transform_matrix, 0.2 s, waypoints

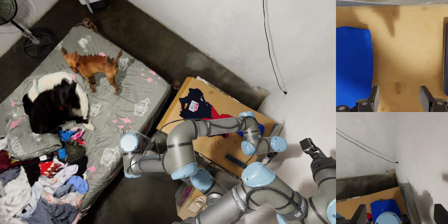R 310 -479 1013, 66 -24 -71, -34 -94 1, 88. L 331 -457 504, 0 0 -100, -99 11 0, 57. Camera 65 10 1635, 20 10 -98, 44 -90 0
right matrix: 0.670 -0.339 0.661 0.310 -0.237 -0.941 -0.242 -0.479 0.703 0.006 -0.711 1.013; gripper: 0.088
left matrix: -0.108 -0.994 0.003 0.331 -0.994 0.108 -0.002 -0.457 0.002 -0.003 -1.000 0.504; gripper: 0.057

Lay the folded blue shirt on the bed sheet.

right matrix: 0.676 -0.333 0.657 0.309 -0.232 -0.943 -0.239 -0.479 0.700 0.010 -0.714 1.012
left matrix: -0.082 -0.997 0.003 0.381 -0.997 0.082 0.002 -0.451 -0.003 -0.003 -1.000 0.485; gripper: 0.051
